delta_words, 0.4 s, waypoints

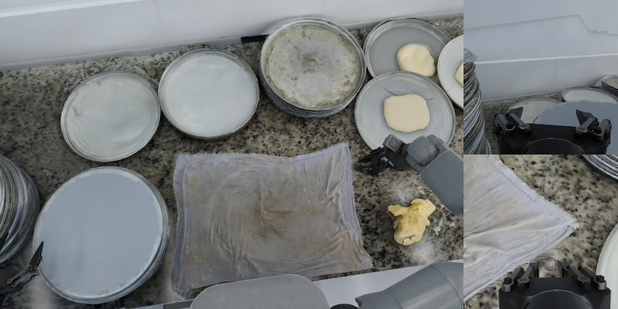R 428 1269 400, -30 94 18, 52 0 86, 32. L -493 955 117, 23 23 94, 97 1 -24, 89. Camera 1284, 0 95 33, 100 0 0

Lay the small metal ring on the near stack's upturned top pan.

R down 8 away 2 tipaway 0 close 1
